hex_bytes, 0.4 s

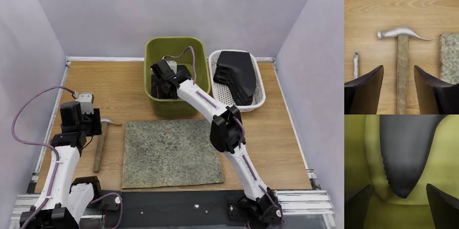R -8 854 631, -9 79 61, 100 6 6, 85. L -293 812 448, -1 65 76, 100 -2 2, 47. Camera 940, 2 85 52, 100 -2 0

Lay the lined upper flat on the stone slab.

7C680D92F8018027F500E80080080080080080071D
